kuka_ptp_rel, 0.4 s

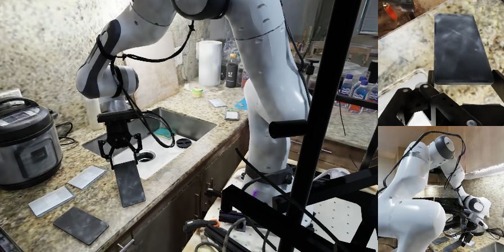R joints 40 22 -34 -125 38 113 21, 428 145 63, -42 35 -84, 63 78 1, 75. Camera -89 639 577, 42 -78 -47, -88 -48 0

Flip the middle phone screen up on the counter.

PTP_REL {A1 6.29, A2 -0.60, A3 0.62, A4 -2.68, A5 -6.46, A6 13.04, A7 -0.49}
GRIP(60.3)
